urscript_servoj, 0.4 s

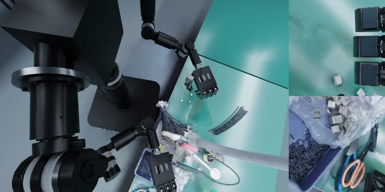R joints 104 -77 -123 -61 105 -109 -89, 389 -468 82, -11 -16 -98, 21 96 -18, 105, tips -113 -45 142, -152 -163 133, -127 -185 133, -101 -203 125. L joints -96 -93 -114 67 -78 -60 -62, 523 55 68, 0 13 -99, 92 -38 -5, 23, tips -112 70 128, -96 96 124, -73 116 124, -50 133 116. Torso joints 42. Base. Camera 254 -320 920, -6 31 -95, 98 19 0
servoj([1.8099, -1.3412, -2.1442, -1.0686, 1.8381, -1.8955, -1.5583]) # right
rq_move(20) # right
set_thumb([-0.113, -0.045, 0.142]) # right
set_index([-0.152, -0.163, 0.133]) # right
set_middle([-0.127, -0.185, 0.133]) # right
set_ring([-0.101, -0.203, 0.125]) # right
servoj([-1.6789, -1.6219, -1.9971, 1.1632, -1.3540, -1.0457, -1.0885]) # left
rq_move(204) # left
set_thumb([-0.112, 0.070, 0.128]) # left
set_index([-0.096, 0.096, 0.124]) # left
set_middle([-0.073, 0.116, 0.124]) # left
set_ring([-0.050, 0.133, 0.116]) # left
set_torso([0.042])
set_base([0.000, 0.000, 0.0000])

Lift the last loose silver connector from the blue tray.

servoj([1.7173, -1.1887, -2.3166, -1.0374, 1.7154, -1.7581, -1.5765]) # right
rq_move(11) # right
set_thumb([-0.113, -0.044, 0.143]) # right
set_index([-0.155, -0.166, 0.132]) # right
set_middle([-0.130, -0.188, 0.132]) # right
set_ring([-0.104, -0.207, 0.124]) # right
rq_move(206) # left
set_thumb([-0.113, 0.070, 0.128]) # left
set_index([-0.095, 0.095, 0.124]) # left
set_middle([-0.073, 0.115, 0.124]) # left
set_ring([-0.049, 0.133, 0.116]) # left
set_base([0.000, 0.000, -0.0001])
